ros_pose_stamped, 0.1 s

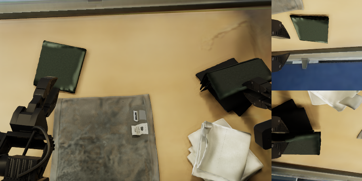R 449 -266 120, 66 21 -72, 69 21 70, 18. L 479 271 144, 89 -16 -43, 43 -7 90, 32. Camera 153 67 790, 42 -3 -91, -6 -100 0
right_pose: {position: {x: 0.4486, y: -0.2665, z: 0.1197}, orientation: {x: 0.550, y: 0.746, z: 0.303, w: 0.222}}
right_gripper: {position: 0.0178}
left_pose: {position: {x: 0.4788, y: 0.2712, z: 0.1436}, orientation: {x: 0.649, y: 0.543, z: 0.340, w: 0.410}}
left_gripper: {position: 0.0324}

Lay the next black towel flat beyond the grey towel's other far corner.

right_pose: {position: {x: 0.4514, y: -0.2648, z: 0.1242}, orientation: {x: 0.547, y: 0.745, z: 0.307, w: 0.227}}
right_gripper: {position: 0.0000}
left_pose: {position: {x: 0.4787, y: 0.2710, z: 0.1434}, orientation: {x: 0.649, y: 0.543, z: 0.340, w: 0.410}}
left_gripper: {position: 0.0341}
